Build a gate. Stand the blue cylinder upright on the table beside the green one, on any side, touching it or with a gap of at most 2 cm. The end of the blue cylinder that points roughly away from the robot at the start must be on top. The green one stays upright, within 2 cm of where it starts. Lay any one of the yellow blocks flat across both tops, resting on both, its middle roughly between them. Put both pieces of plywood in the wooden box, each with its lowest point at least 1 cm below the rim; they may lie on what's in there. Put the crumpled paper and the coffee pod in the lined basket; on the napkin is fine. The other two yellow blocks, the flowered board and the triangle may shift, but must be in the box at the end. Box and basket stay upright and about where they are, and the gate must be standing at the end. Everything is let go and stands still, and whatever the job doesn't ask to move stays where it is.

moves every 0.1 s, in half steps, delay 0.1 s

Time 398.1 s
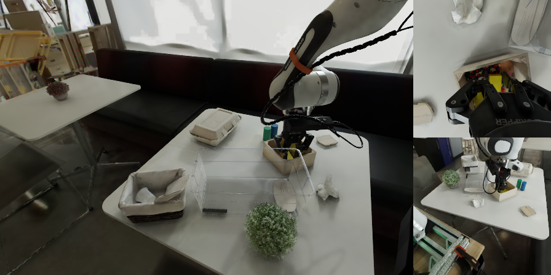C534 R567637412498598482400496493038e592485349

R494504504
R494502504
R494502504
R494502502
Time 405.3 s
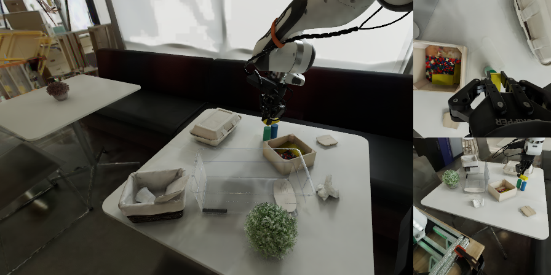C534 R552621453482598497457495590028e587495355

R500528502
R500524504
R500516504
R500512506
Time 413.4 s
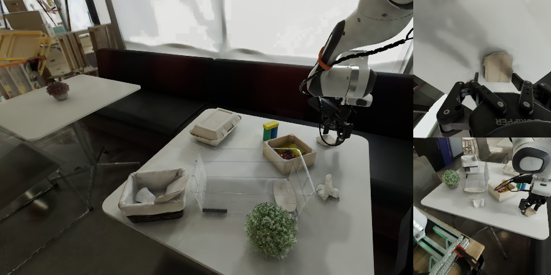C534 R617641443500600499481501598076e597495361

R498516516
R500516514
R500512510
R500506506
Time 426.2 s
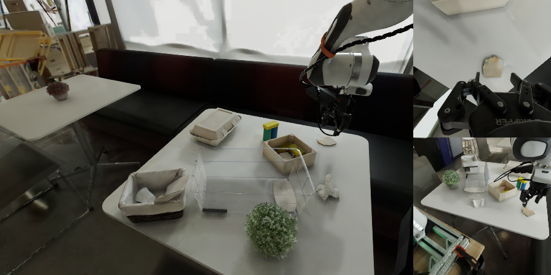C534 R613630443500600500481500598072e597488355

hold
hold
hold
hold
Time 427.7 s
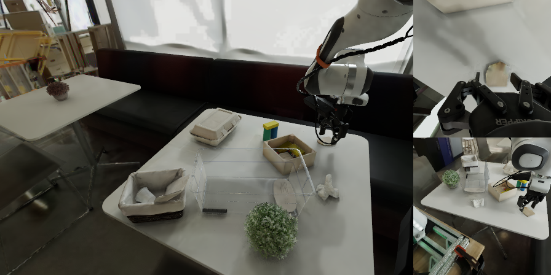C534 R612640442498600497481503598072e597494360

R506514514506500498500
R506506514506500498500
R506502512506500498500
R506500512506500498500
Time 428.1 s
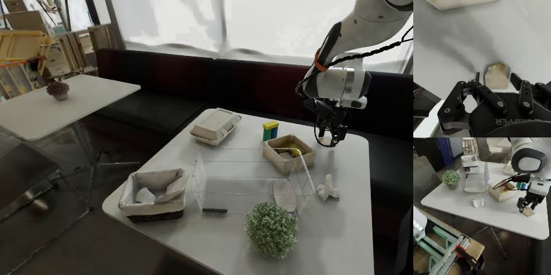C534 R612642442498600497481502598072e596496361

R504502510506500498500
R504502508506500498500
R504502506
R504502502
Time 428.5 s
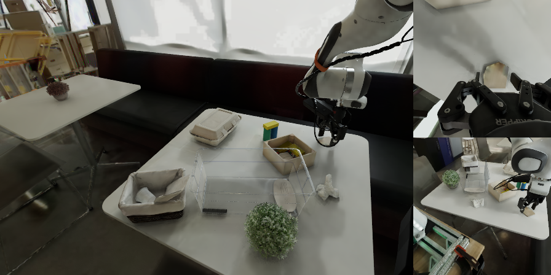C534 R612642443499600499481501598072e596496362

hold
hold
R502498496
R500498496
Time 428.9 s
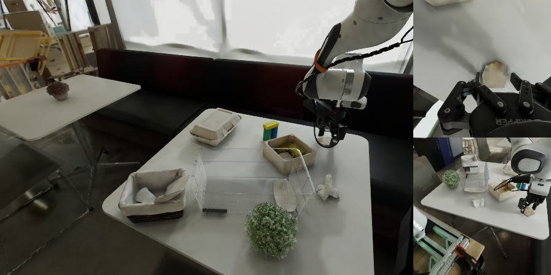C534 R613643444499600500481500598072e596496362

R500498496
R500498496
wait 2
R498496498
R498496500
R498496500500500500460
R498496500500500500460
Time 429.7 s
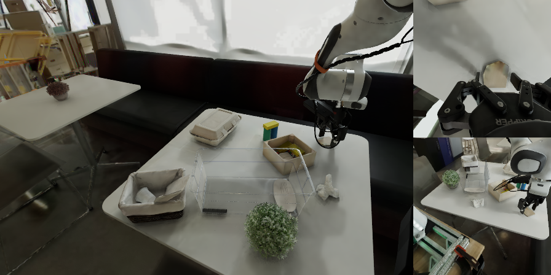C534 R613643443500600500481500598071e596496362

R498496500500500500460
R498496500500500500460
R498498498500500500460
R498498498500500500460
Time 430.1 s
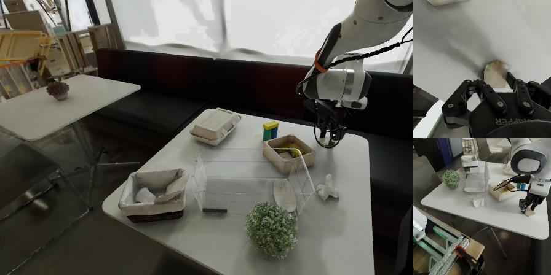C534 R613643444499600500481500598055e596496362

R500500498500500500460
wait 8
R500486494
R500474488
R498456488
R500444490498498498490
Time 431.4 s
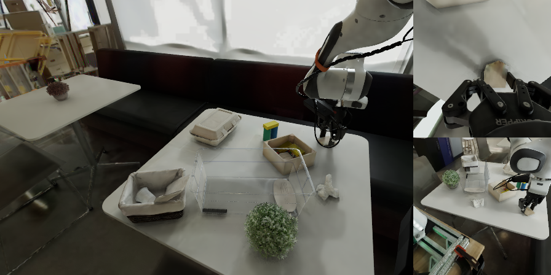C534 R612641443499600500481499598055e597494360

R482430480498488498490
R464422468496482498490
R432412450494472498490
R410406440494464500490
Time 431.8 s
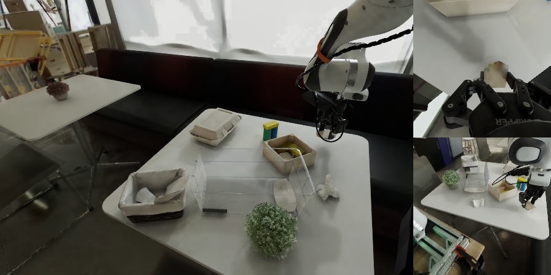C534 R609632442499600503474497597055e596488355

R394414428494458500490
R388422422494456498490
R388444414494454498490
R386462412494454498490
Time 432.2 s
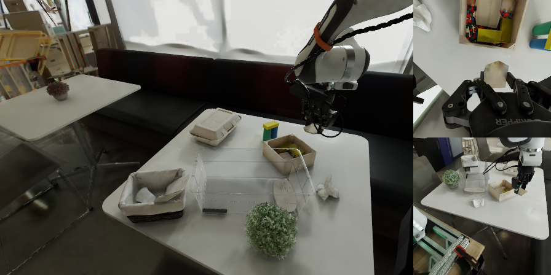C534 R590620434499600503453497588055e596479344

R396486418494456496490
R404504426494456496490
R424520442496460496490
R442528458498466496490
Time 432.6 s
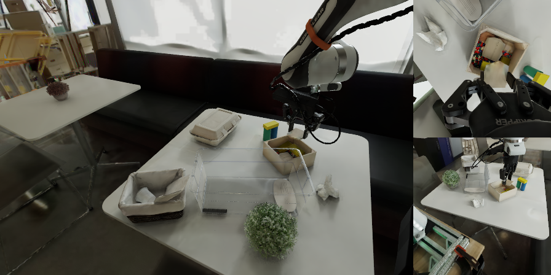C534 R571618421498600500434498575055e595475336

R464528476500474496490
R478528488500480494490
R494522502502488494490
R502518510502492494490
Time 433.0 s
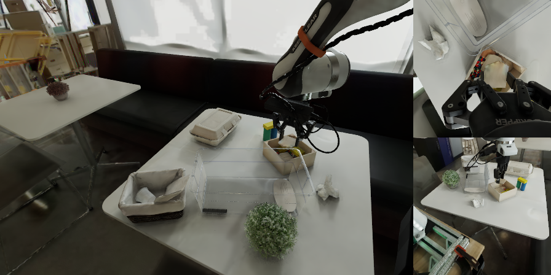C534 R563620415497600499425499566055e593475335

R508514512502496494490
R510512512500498494490
R508512512
R508512512
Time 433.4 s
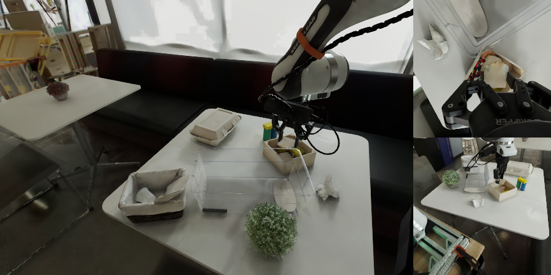C534 R563621415498600499424499565055e592475335

R508510514
R506506514
R504504514
R502500510
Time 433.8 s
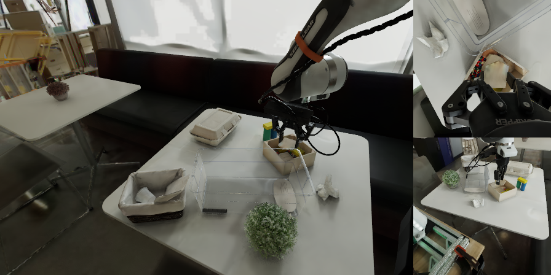C534 R564622415499600499423500564055e592476336

R500498504
hold
R500498496
R500498494
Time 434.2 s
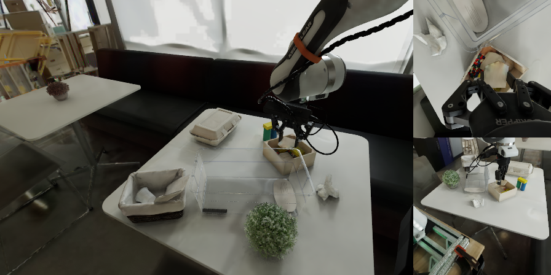C534 R564623417500600500423500564055e591477336

R500498494
R500498494
R500498494
R500498496
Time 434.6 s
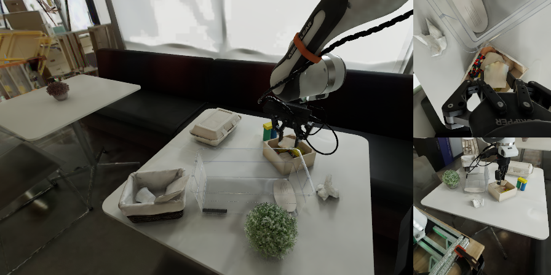C534 R564623417500600500423500564055e591477336

R500498496
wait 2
R498512500
R498528500
R498544500
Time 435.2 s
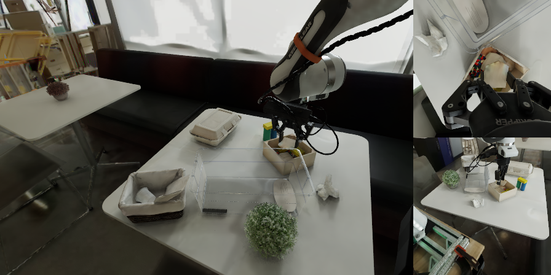C534 R564623416500600499423501564055e591477336

R498560502
R496562506
R494558512506498502490
R492544514506498504490
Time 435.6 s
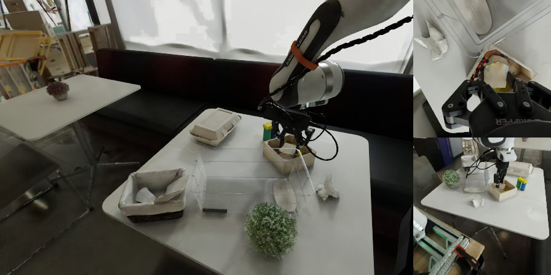C534 R565629415501600497424503565055e589479339

R492528514506498504490
R492518514506498504490
R492510514506498504490
R492510512506498504490
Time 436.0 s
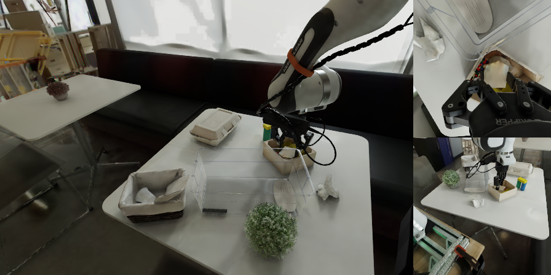C534 R565632415502600497424503565055e587482340

R492510512506498504490
R496510508
R498510506
R500506504
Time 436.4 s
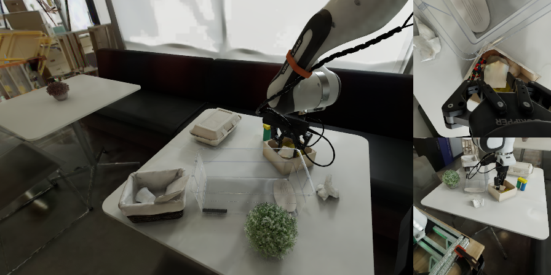C534 R564633416500600499424500565055e587482341

hold
hold
hold
hold
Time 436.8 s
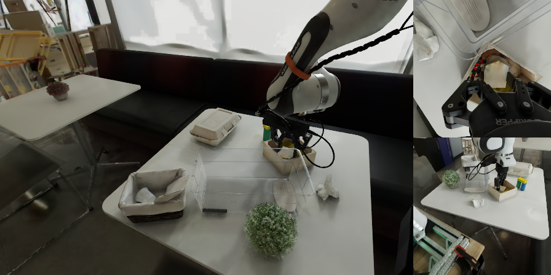C534 R564633416500600500423500564055e586483341

hold
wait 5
R500498498498500500514
R500498498498500500509
R500498498498500500509
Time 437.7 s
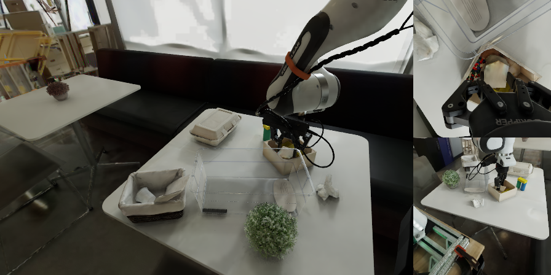C534 R564633417500600500423500564057e586483341

hold
hold
hold
hold
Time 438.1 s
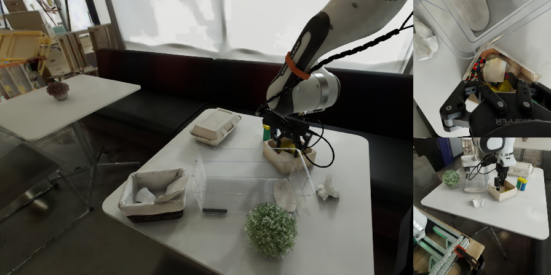C534 R564633417500600500423500564063e587483341

R500498496
hold
hold
hold
hold
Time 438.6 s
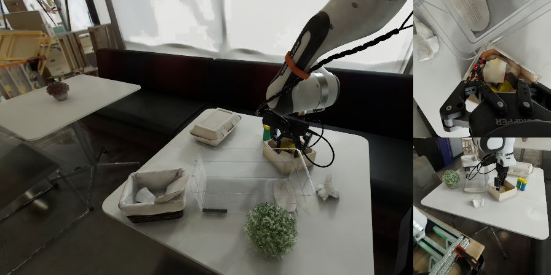C534 R564633416500600499423500564063e587483341

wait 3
R504484494
R506470490
R512454488
R518444488500498500500
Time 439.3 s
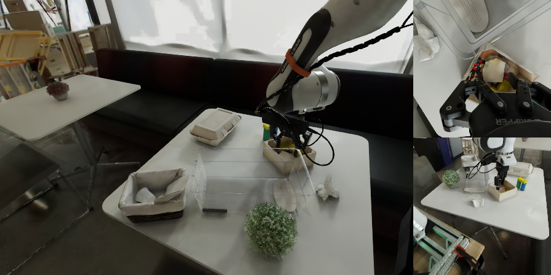C534 R564631417499600499423500564063e588482341

R526440482498498502500
R534444476496496502500
R544440468492494504500
R554436462490492506500
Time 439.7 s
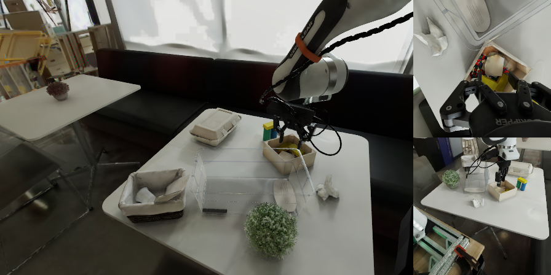C534 R566623416497600497423500564063e593476337

R564426438482490512500
R574418418478488516500
R574438392474486520500
R568460374474484522500
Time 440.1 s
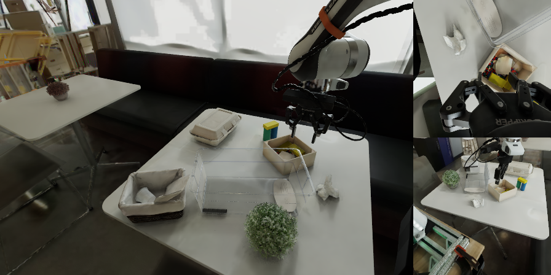C534 R575613409492599487420501560063e603470333

R558504370474484520500
R546542374476486518500
R536568398480490514500
R532584420482492510500
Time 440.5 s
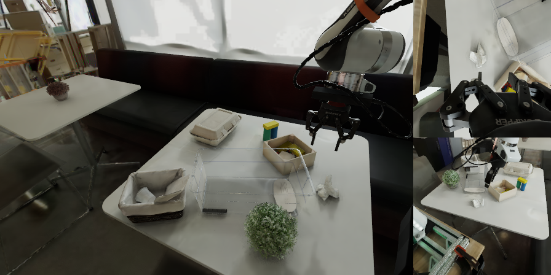C534 R583612391482595472415500553063e613465328

R526578448486494506500
R522572468490496502500
R514552486494498500500
R508536496
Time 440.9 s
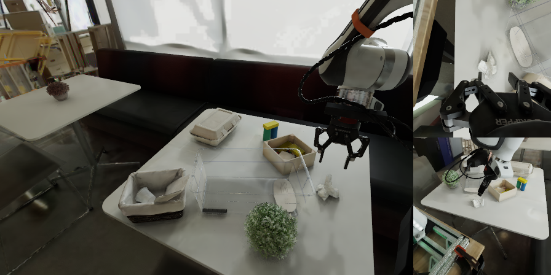C534 R587621382479591465413499550063e610467332

R504522504
R504516508
R504514508
R504514506
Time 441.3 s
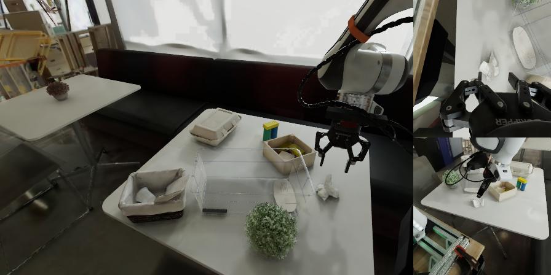C534 R587623381478591464413499549063e609468334

R504514506
R504512504
R504510504
R502506504
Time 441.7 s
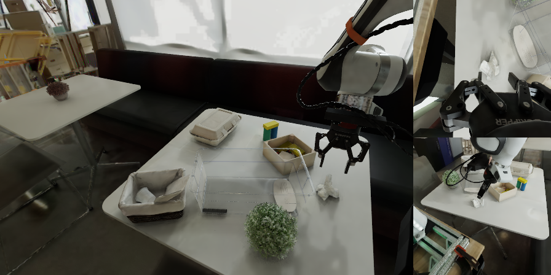C534 R587624381479591464413500550063e608469335

R502502504
hold
hold
hold
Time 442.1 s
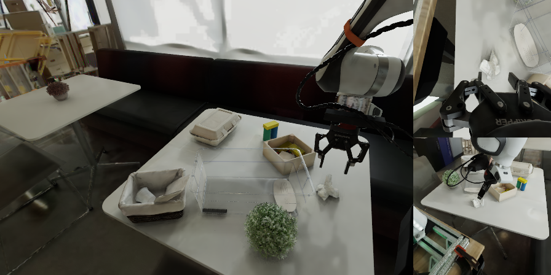C534 R588625382479591464413500550063e607470335

hold
hold
hold
hold
R498514488500500500518
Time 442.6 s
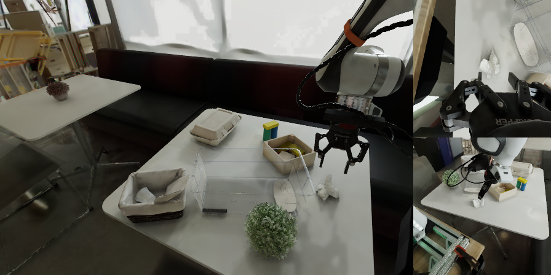C534 R588625382479591464413500550063e607470335

R496530480500500500518
R494554470500498500516
R496572466500498498506
R498574468
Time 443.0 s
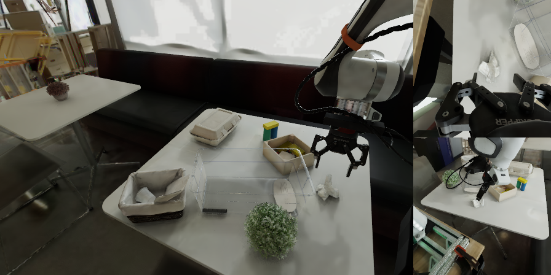C534 R586628380478591465414498550082e605471336

R498572472
R498556480
R498544488
R500526498
